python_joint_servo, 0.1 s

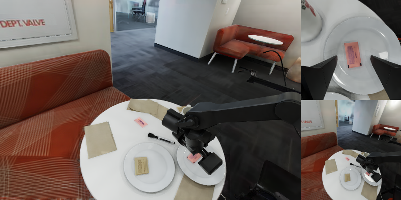R joints -2 119 77 -54 24 105, 343 -80 38, -11 -41 -91, -96 26 0, 69. Camera 295 318 522, 48 -64 -60, -74 -66 11
arm.servo_j([-0.029, 2.073, 1.335, -0.941, 0.421, 1.832])
arm.gripper.move(0.069)

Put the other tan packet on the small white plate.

arm.servo_j([-0.029, 2.058, 1.351, -0.971, 0.421, 1.832])
arm.gripper.move(0.086)
